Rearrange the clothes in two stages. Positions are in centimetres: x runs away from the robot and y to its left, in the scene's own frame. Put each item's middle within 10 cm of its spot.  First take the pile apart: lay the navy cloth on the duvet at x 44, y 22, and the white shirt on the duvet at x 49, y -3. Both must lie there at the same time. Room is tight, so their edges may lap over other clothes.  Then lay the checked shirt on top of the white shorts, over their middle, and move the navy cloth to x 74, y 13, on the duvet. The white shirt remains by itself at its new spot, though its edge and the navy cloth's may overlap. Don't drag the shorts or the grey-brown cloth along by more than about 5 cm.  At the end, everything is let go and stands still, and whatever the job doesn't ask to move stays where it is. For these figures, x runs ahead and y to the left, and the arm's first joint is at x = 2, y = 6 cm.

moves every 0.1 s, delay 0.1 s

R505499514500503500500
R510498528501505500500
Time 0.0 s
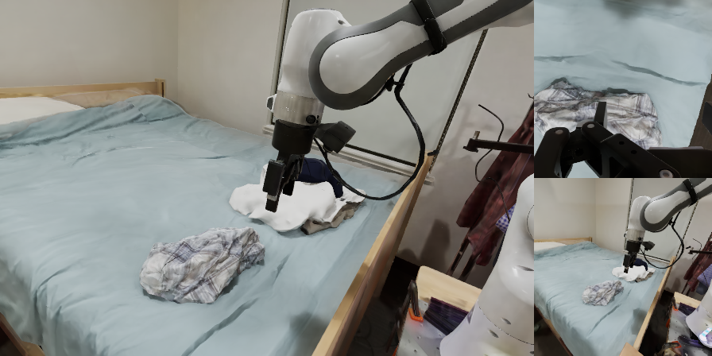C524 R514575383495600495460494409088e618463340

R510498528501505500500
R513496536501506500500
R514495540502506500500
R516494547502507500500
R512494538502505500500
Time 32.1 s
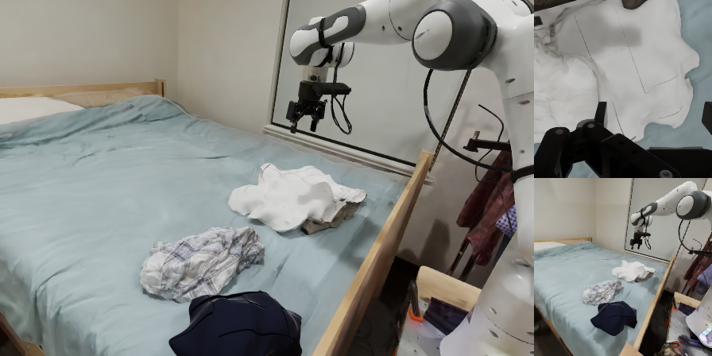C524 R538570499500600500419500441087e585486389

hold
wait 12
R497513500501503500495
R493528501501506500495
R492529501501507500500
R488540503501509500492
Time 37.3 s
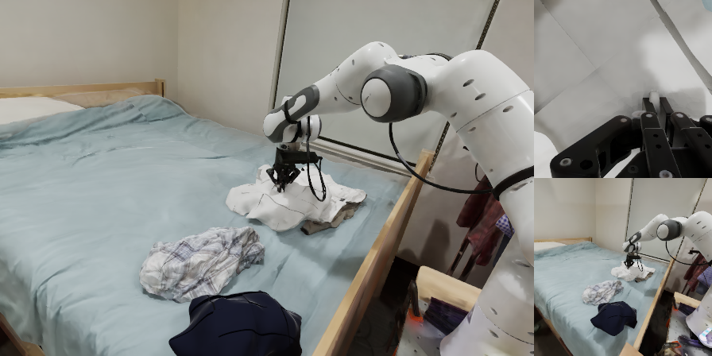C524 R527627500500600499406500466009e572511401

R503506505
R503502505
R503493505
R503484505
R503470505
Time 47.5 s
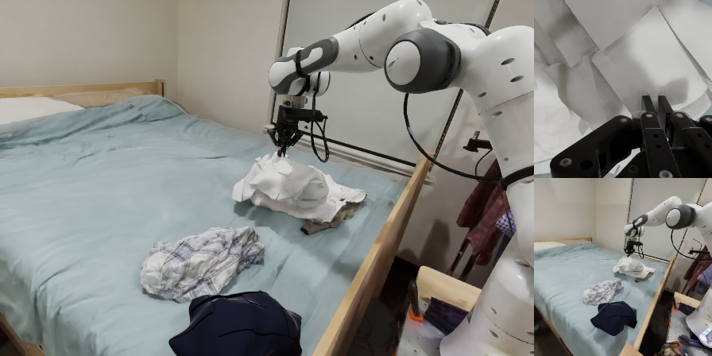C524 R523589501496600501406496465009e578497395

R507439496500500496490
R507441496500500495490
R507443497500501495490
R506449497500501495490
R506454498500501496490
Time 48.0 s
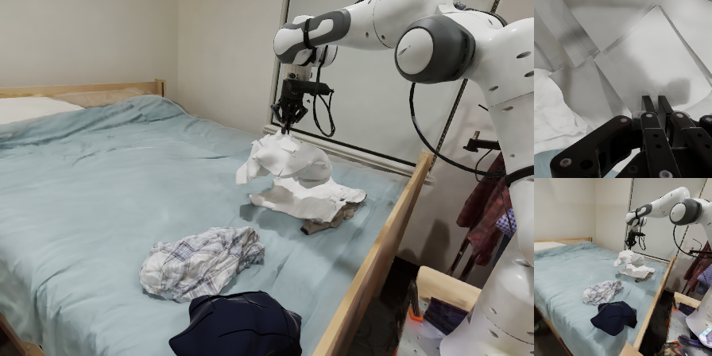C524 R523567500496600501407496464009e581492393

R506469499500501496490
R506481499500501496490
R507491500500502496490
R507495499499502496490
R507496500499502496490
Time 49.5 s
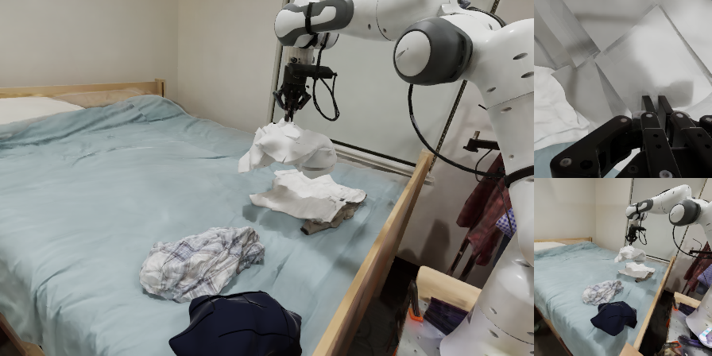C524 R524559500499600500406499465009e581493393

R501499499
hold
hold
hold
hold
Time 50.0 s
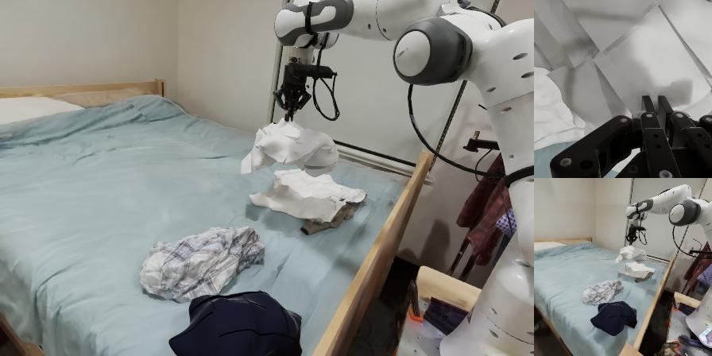C524 R525559500499600500406500465009e581493393

hold
hold
hold
hold
hold
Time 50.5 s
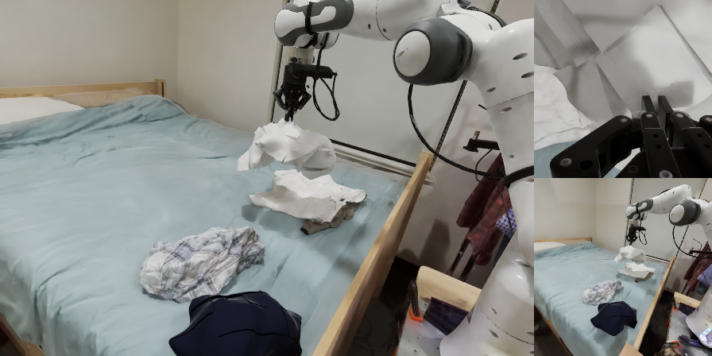C524 R525559500499600500406500465009e581493393

hold
hold
hold
hold
hold
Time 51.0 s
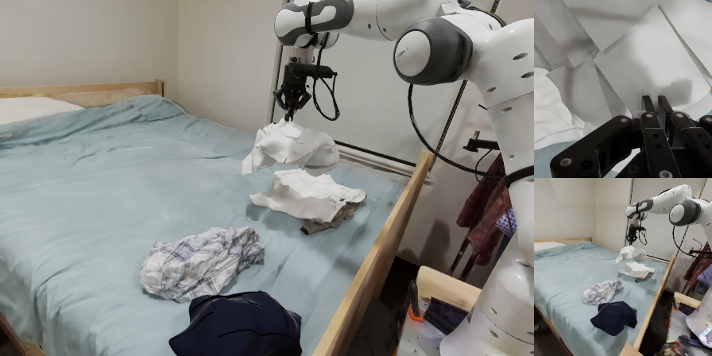C524 R525559500499600500406500465009e581493393

hold
hold
hold
hold
hold
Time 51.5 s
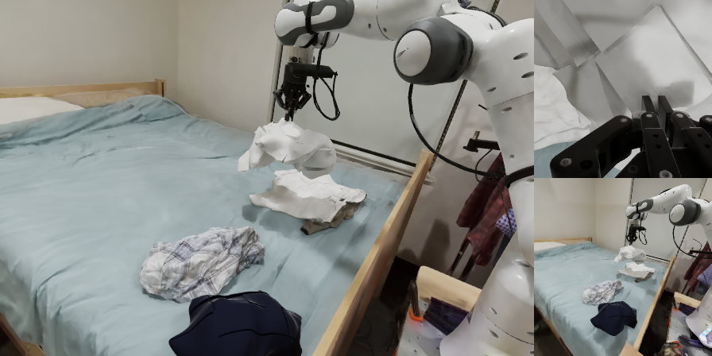C524 R525559500499600500406500465009e581493393

hold
hold
hold
hold
hold
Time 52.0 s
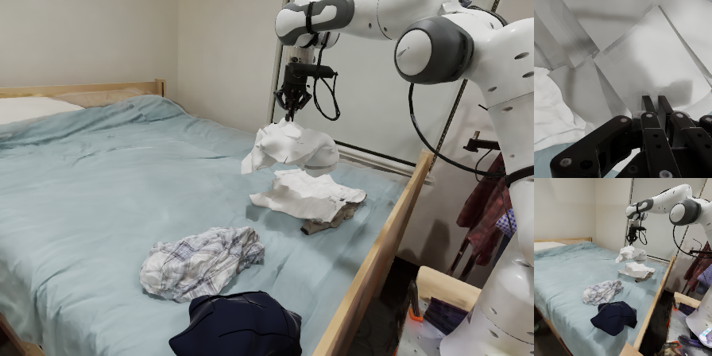C524 R525559499499600500406499465009e581493393

hold
hold
hold
hold
hold
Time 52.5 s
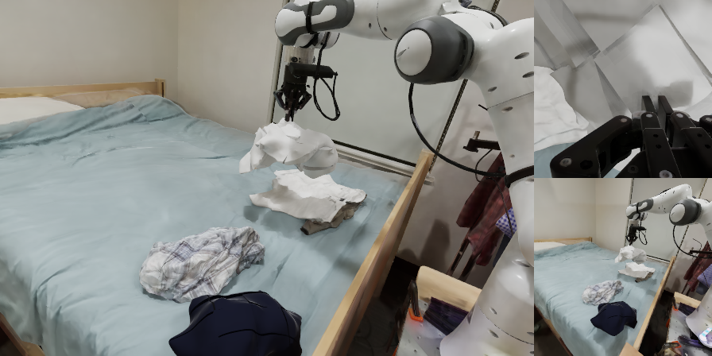C524 R525559499499600500406499465009e581493393

hold
hold
hold
hold
hold
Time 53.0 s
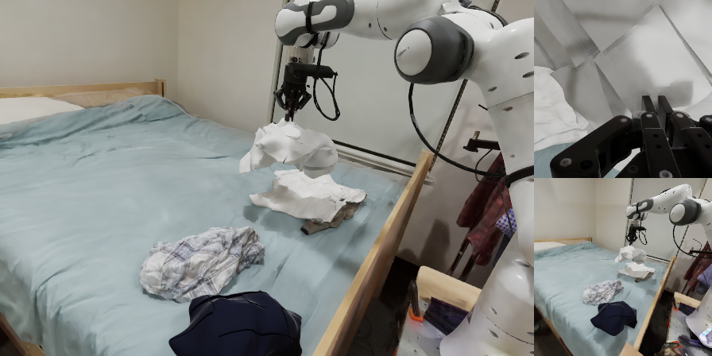C524 R525559499499600500406499465009e581493393

hold
hold
hold
R502500486
R504500471
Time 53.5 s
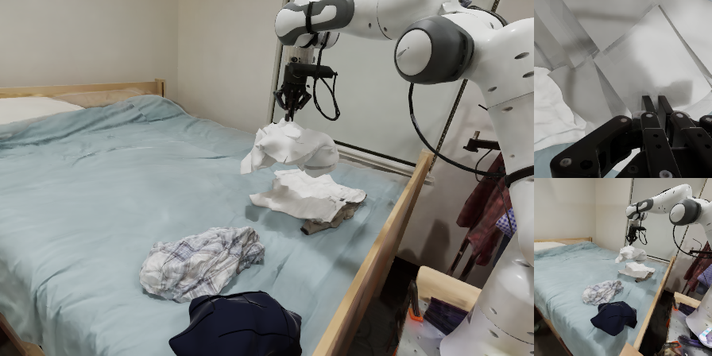C524 R525559499499600500406499465009e581491391

R504500470
R507498460
R511498456
R513499450
R513499459501502498490
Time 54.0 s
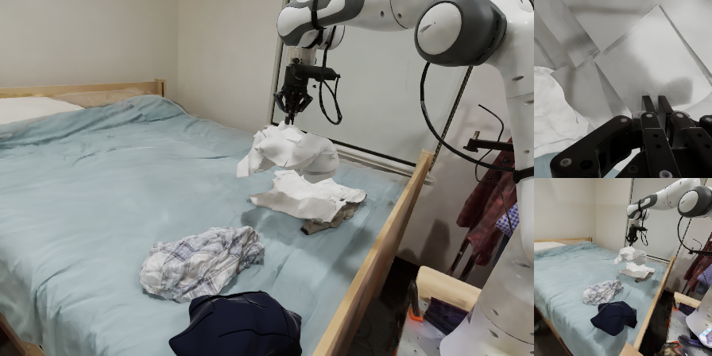C524 R525559487498600499407498463009e585483383

R513499457502502498490
R514499456502502498490
R514500452502502498490
R512499461502503499490
R512499459502503499490
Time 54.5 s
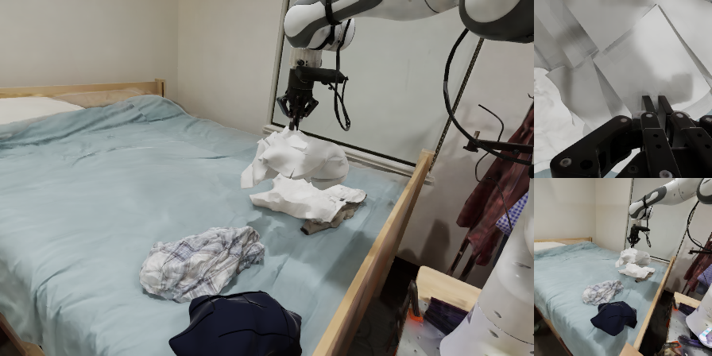C524 R527559471499600499407499462009e592474372

R513498458502503499491
R513499454502502499490
R510498463502502499490
R510497462502502499490
R511497461502503499491
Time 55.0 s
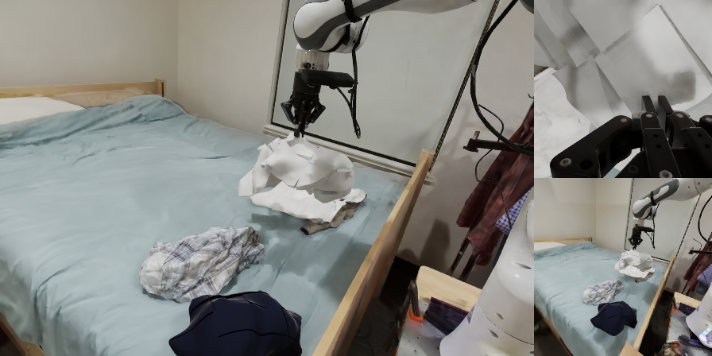C524 R530559457500600498407499462009e599468363

R511497457503503499490
R510497465503503500490
R510497463503502500490
R511497462502502500490
R511497458502502500490
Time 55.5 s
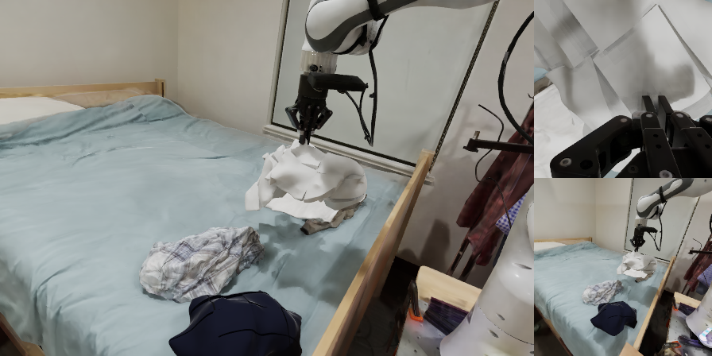C524 R532559443500600498407499462009e608465355

R509497467503503500490
R508501466503503500491
R509506465503503500491
R509511461503502499490
R507508472503502499491
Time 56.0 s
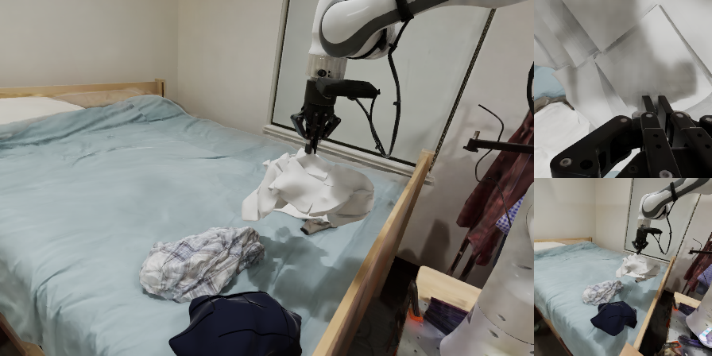C524 R534561428500600498407499462009e617464347

R506517478503502500491
R505526485503503500490
R505533487502503500490
R503540492502503500491
R501543497502503500490
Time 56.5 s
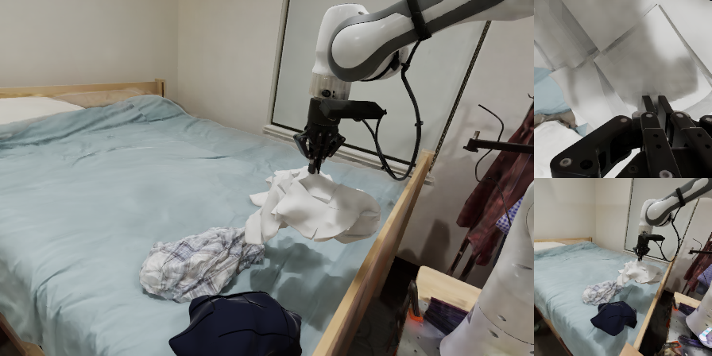C524 R537572417500600498407499462009e620463344

R499544501502503500490
R498546504502503499490
R498549505501502498490
R500544504500502498491
R500543504500502498490
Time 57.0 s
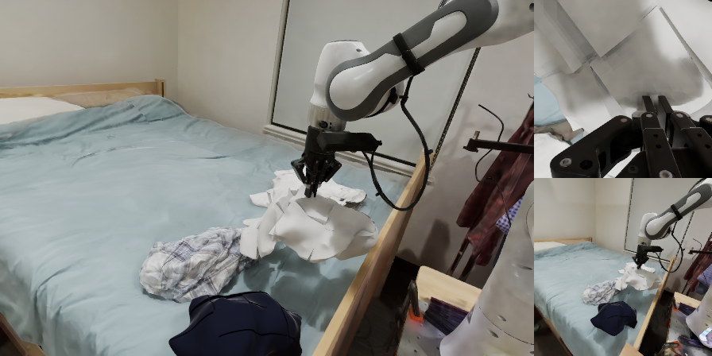C524 R536587417498600501407499462009e615464347

R502543502499502498491
R505546500498503497491
R507550499497503497491
R510554497497503496490
R510554498497502496491
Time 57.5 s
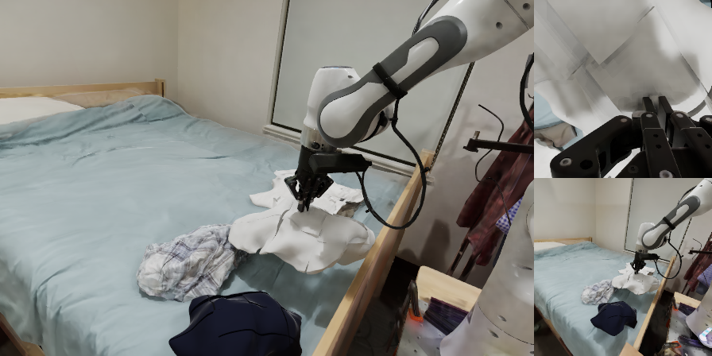C524 R535598418498600502407499462009e608465352

R507539500498502497491
R504532502498502498490
R501527504
R501526503
R501523503
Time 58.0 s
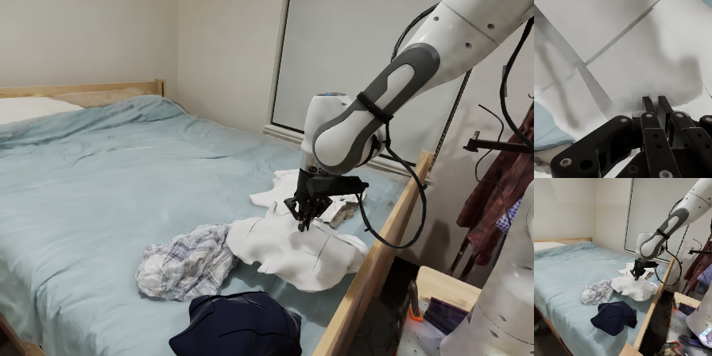C524 R537612417500600501407500464009e600467358

R500521504
R500519503
R499517503
R499516503
R498516504
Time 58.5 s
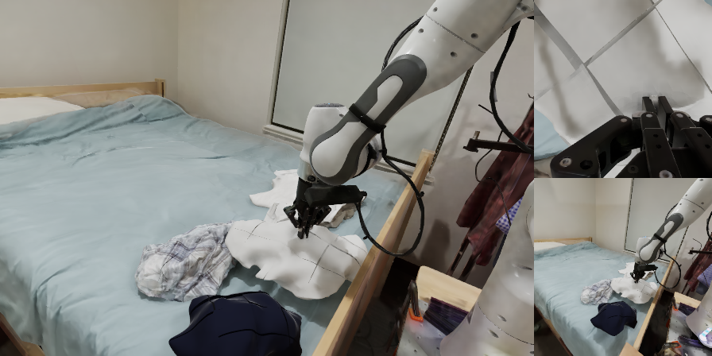C524 R537617417501600500406501465009e596468360

R497515504
R496512505
R496509505
R495506505
R495504505
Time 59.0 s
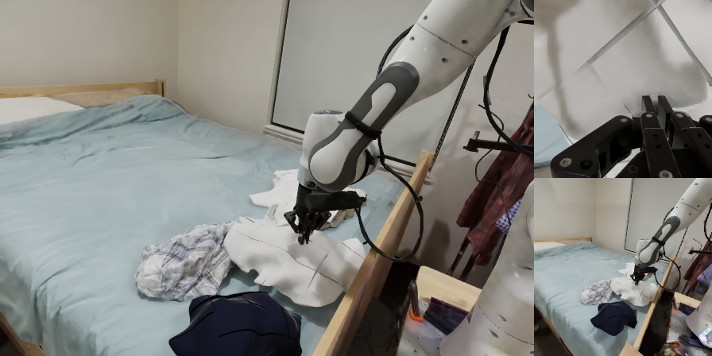C524 R538620417501600500406501465009e594469362

R495503505
R495503505
R495503505
R495503505
R496502504
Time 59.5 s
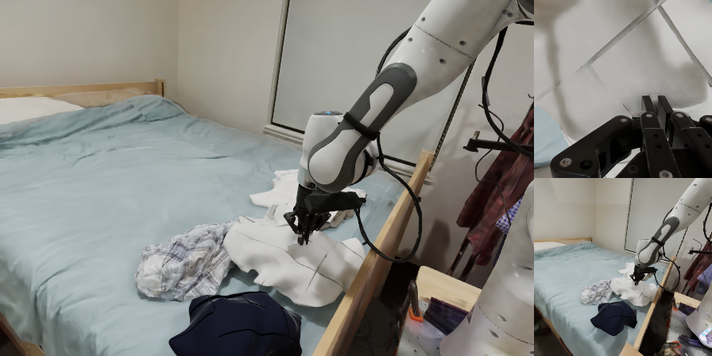C524 R538621417501600500407500464009e593470362

R497501503
R498500502
hold
hold
hold
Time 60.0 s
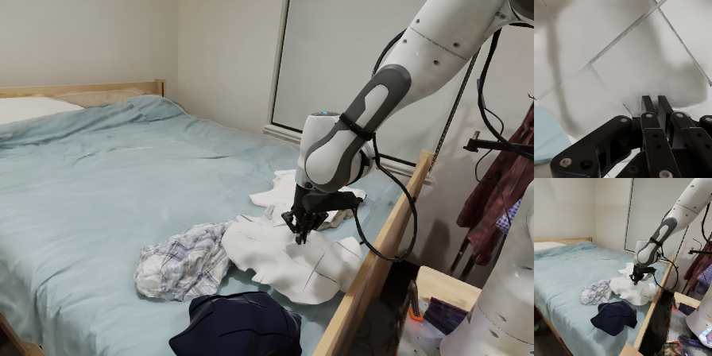C524 R537621418501600500407501464009e592470363

R501499498500500500530
R501499498500500500530
R501499498500500500529
R501499499500500500520
R502499499500500500511
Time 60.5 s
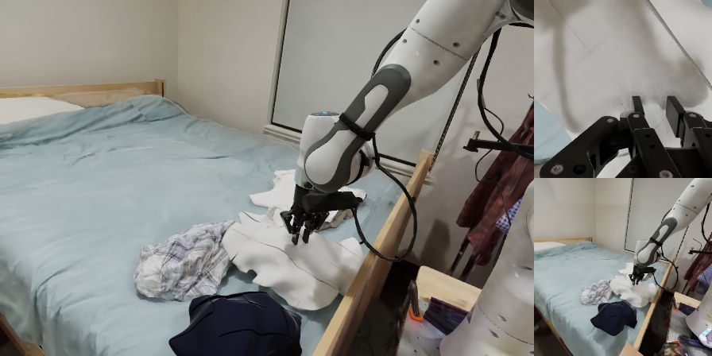C524 R536621418500600500407500464037e592470363

R502499499
R502499499
R502499499
R502499499
R502499499
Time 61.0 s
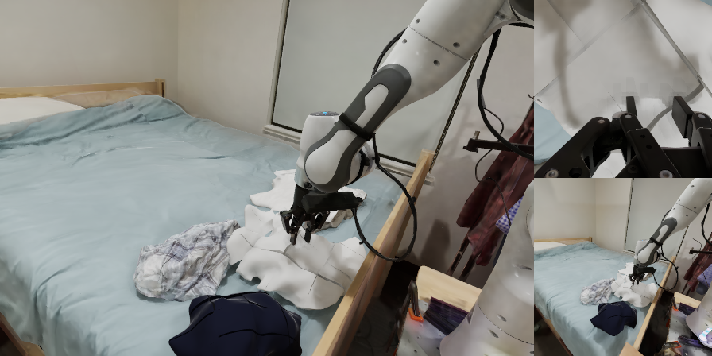C524 R536621418500600500407500464039e592470363

R502499499
R502499499
R502499499
R502484499
R502469499
R501449499500501500511
R502434499500500499511
R500423498500501499528
R498418499500502498520
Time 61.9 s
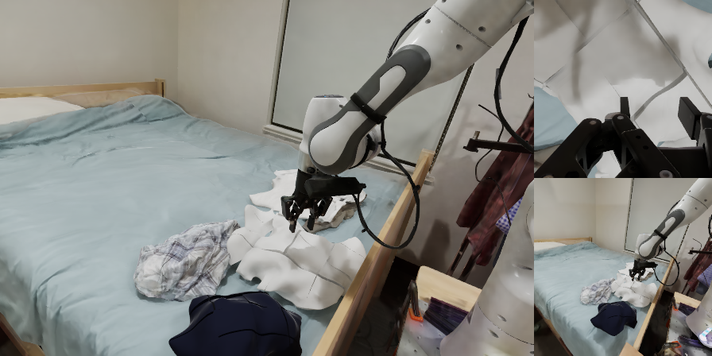C524 R535606418499600500407499463051e602467357

R487420500500502498536
R477425501501502498527
R465445502501502497519
R458464502501502496510
R454480503500502495500
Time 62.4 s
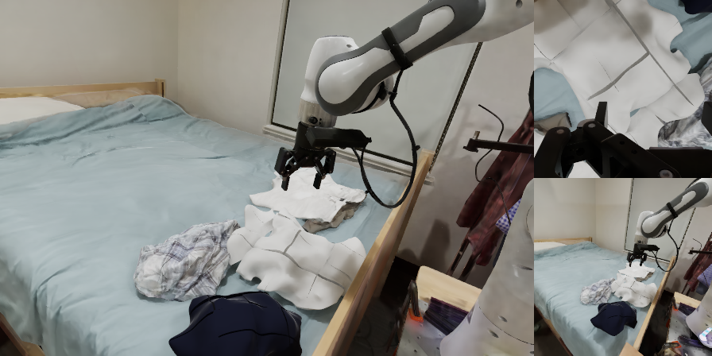C524 R528581417496600500407496462087e613464348

R464493505500503495500
R461499507500503495500
R457501507500503495500
R451500506499503496500
R459501505499503496500
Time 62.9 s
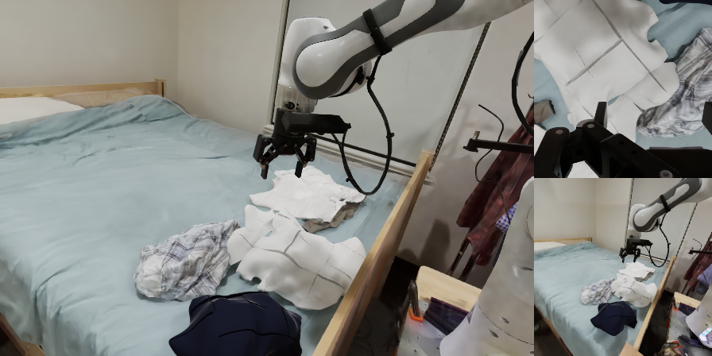C524 R515576416497600501408497462088e607464351

R456501505499503496500
R454500505499503496500
R448499505499504496500
R457500504498504497500
R456502504498504497500
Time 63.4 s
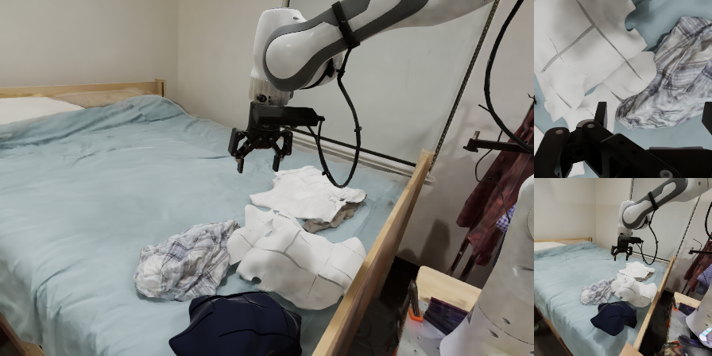C524 R499574416497600501408498462088e597467355

R458503505498503497500
R459502504499503496500
R462502504499503496500
R467503503499504497500
R472504504499504497500
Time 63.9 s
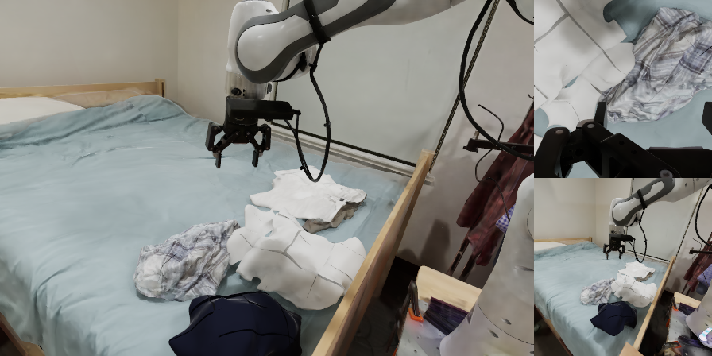C524 R487573417498600501408498461088e589470358

R477505504499504497500
R480505504499503497500
R482505503499503497500
R483505502499503497500
R484505502499503497500
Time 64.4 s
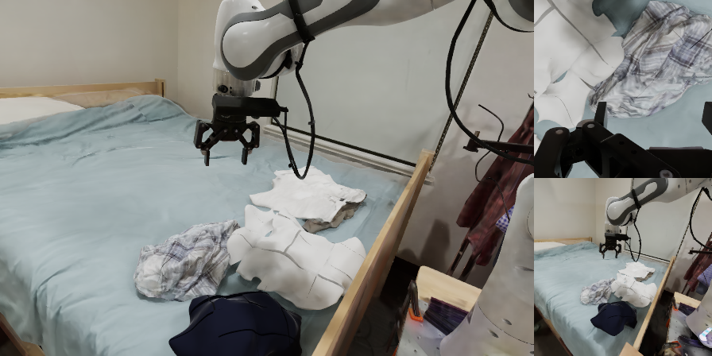C524 R482572417498600501408498461088e584472360

R484505502499504497500
R487505502499504497500
R490506502499504497500
R492506502499503497500
R493506502499503497500
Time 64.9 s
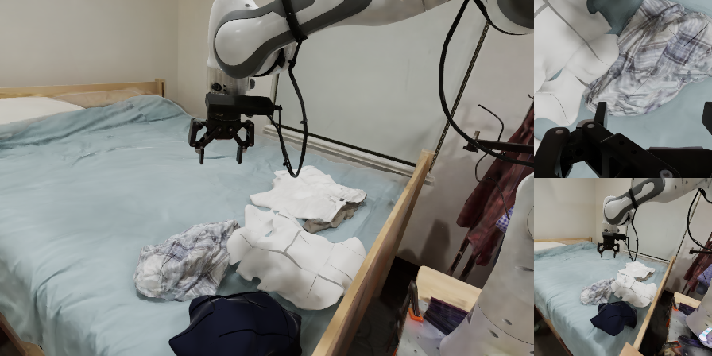C524 R479572417498600501408498462088e582473360

R494506501499503497500
R494506501499503497500
R495506502499503498500
R496505502
R498503502
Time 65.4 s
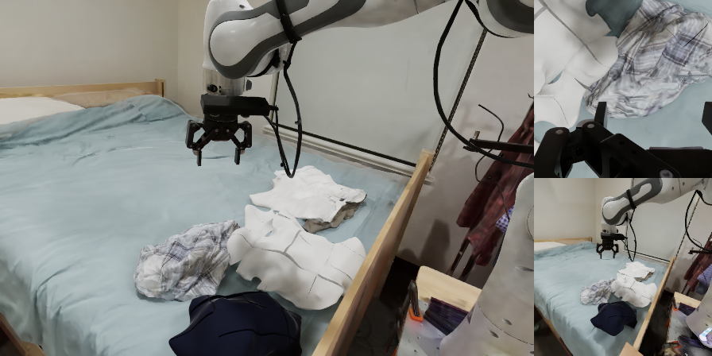C524 R478573417500600500407500464088e580475361

hold
R501498501
R502497500
R502498500
R503499500
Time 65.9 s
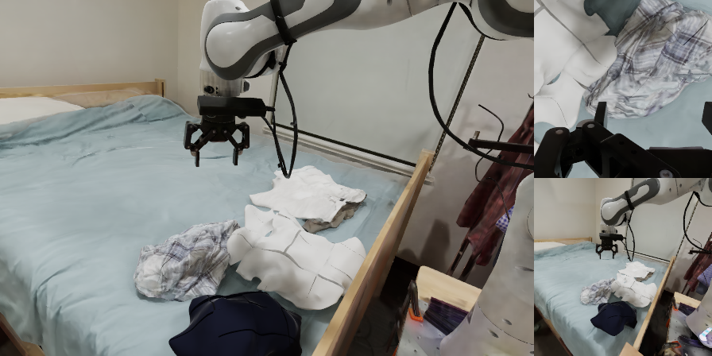C524 R477574418500600500406500465088e579476362

R503499500
R503499500
R503499500
R502499499
R502499499
R502499499
R502500499
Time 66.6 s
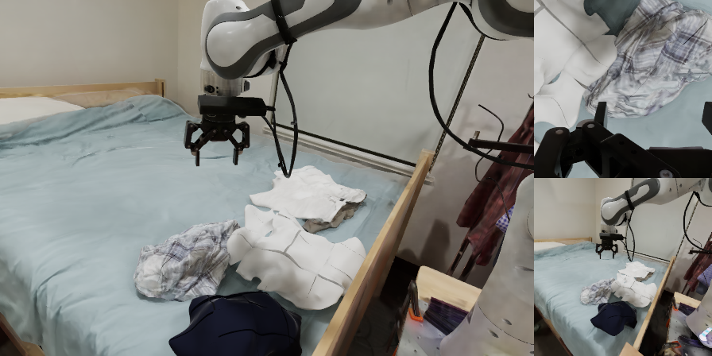C524 R477573418500600500406500465088e579475362

R503501499
R503501499
R502501499
hold
hold
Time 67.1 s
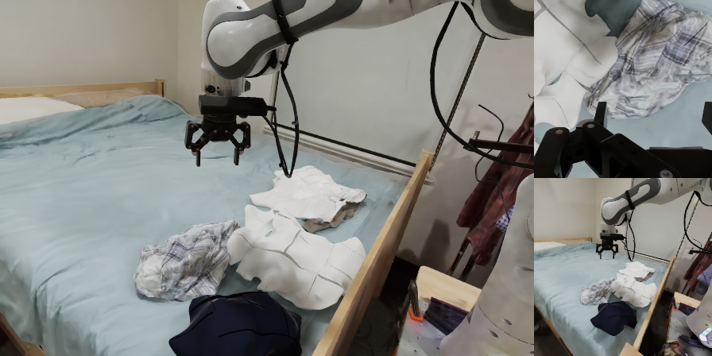C524 R478573417500600500406500465088e580475362

hold
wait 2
R495513506500501500493
R490526510500502500493
R485539515500504500485
R480549519501505500491
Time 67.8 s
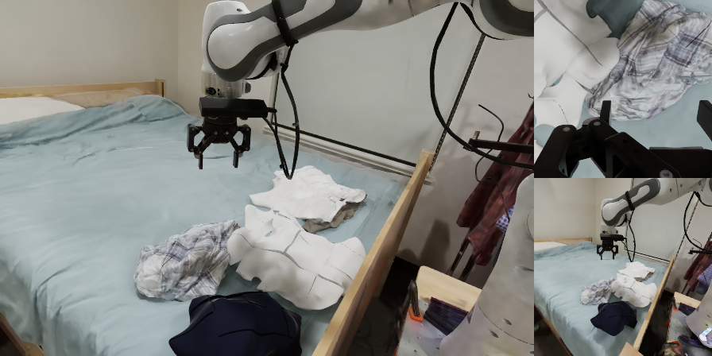C524 R478575418501600499406501465079e579476362

R476552521501506501493
R473552522501507501490
R471549523501507501490
R470548524501507501492
R470548524501507502489
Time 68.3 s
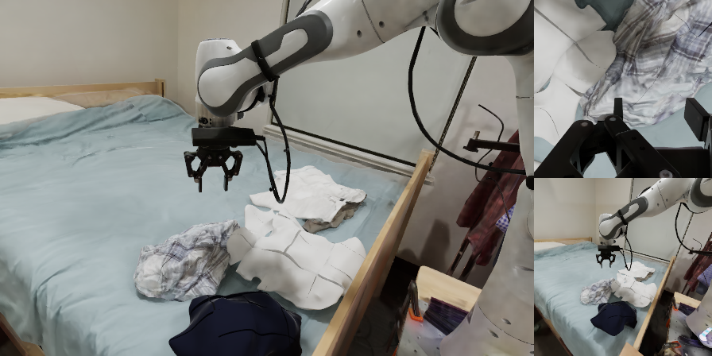C524 R475593422502600500405502470061e571483367

R470549524501508502489
R470549523500508502490
R473551520500507502500
R475553517500505502500
R478550515500504502500
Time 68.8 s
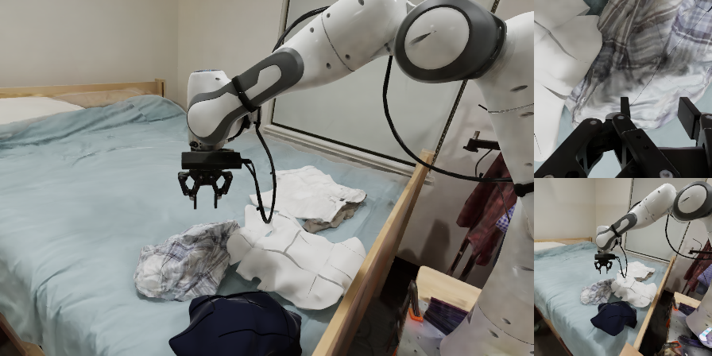C524 R469611428502600500403502476050e561494373

R481547512500503502500
R483542510500503502500
R485535508500503502500
R486530507500503502500
R487525507501503502500
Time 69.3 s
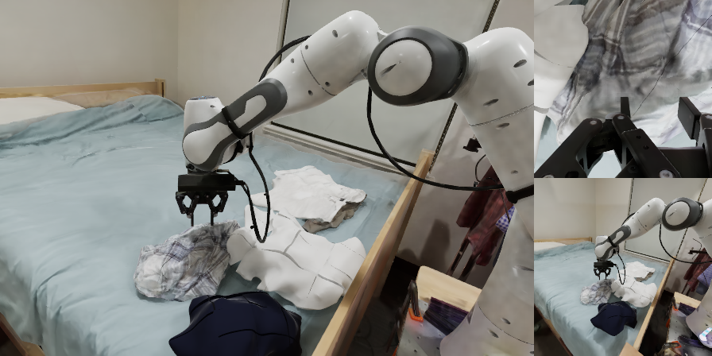C524 R467625429503600499403502477050e556502375

R488520506501503502500
R488518506501502502500
R489517506501502502500
R489517506501502502500
R489518506500502502500
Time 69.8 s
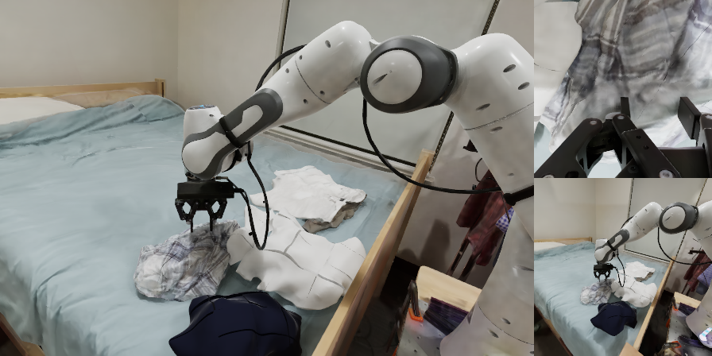C524 R467629430502600500403502477050e555504376

R489518505500502502500
R489519505500502502500
R490521505500502502500
R490521505500502502500
R491520505500502502500
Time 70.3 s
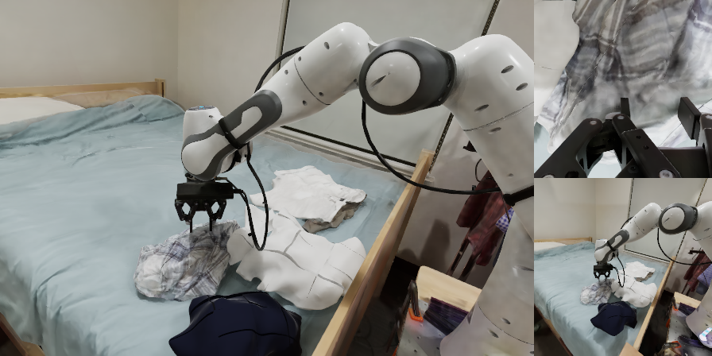C524 R467629430502600500403502477050e555505376

R491520505500502502460
R491520505500502502460
R491520504500502502460
R492520504500502502462
R492521503500502502472
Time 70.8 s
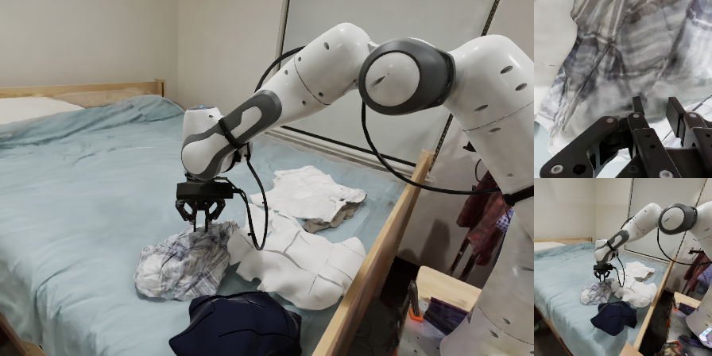C524 R466629430502600500403502478019e555505376

R492521502500502501481
R494520503500502501490
R494519503500502501490
R494518503500502501490
R494518503
